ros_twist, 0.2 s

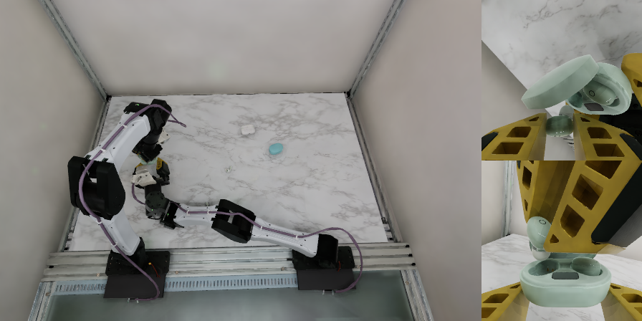R 334 287 98, 98 16 14, 13 -97 19, 57. L 332 307 144, 5 45 -89, -56 -73 -40, 20. Camera -147 -17 938, 50 -2 -87, -3 -100 1

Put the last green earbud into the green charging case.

right_twist: {linear: {x: 0.000, y: 0.000, z: 0.000}, angular: {x: 0.00, y: 0.00, z: 0.00}}
right_gripper: {position: 0.016}
left_twist: {linear: {x: 0.001, y: -0.002, z: -0.030}, angular: {x: -0.01, y: -0.02, z: -0.01}}
left_gripper: {position: 0.015}
